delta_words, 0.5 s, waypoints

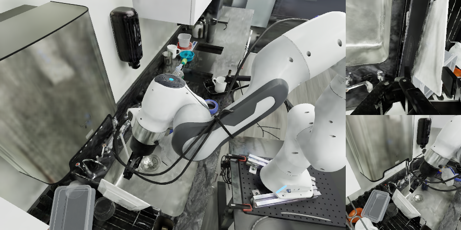R -136 584 305, -38 91 -17, -21 -27 -94, 49. Camera 867, 0 73 69, 100 0 0

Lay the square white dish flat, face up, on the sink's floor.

R right 10 down 1 near 43 tipaway 1 cw 2 tipleft 5 close 1
